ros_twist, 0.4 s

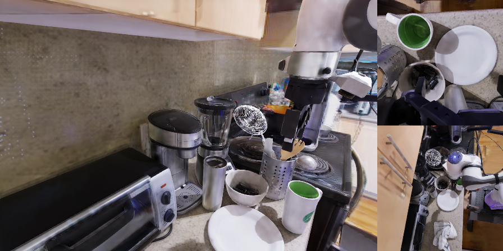R 367 2 319, 1 -5 -100, 1 100 -5, 87. Camera 281 488 524, 63 -69 -36, -74 -68 1

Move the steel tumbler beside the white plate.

twist: {linear: {x: 0.027, y: 0.012, z: -0.032}, angular: {x: -0.18, y: 0.26, z: 0.50}}
gripper: {position: 0.087}
